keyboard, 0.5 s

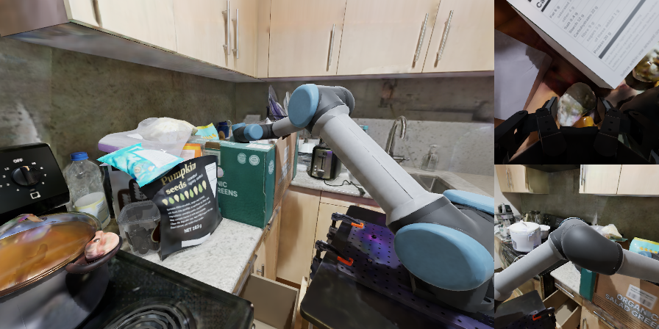R 26 409 979, 23 96 -13, -76 10 -64, 57. Camera 885, 0 31 95, 100 -1 0

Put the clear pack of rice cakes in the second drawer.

> r1 x1
